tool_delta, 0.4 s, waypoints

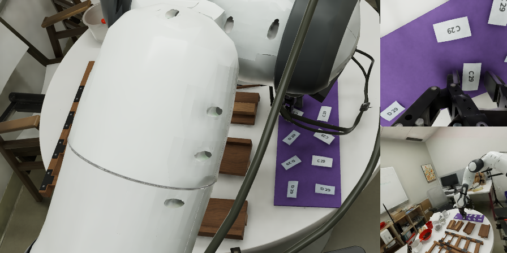R 34 834 629, -1 100 -1, -59 -1 -81, 39. Camera 853, -19 79 59, 97 23 0

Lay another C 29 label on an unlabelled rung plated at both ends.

R501501500501500501501
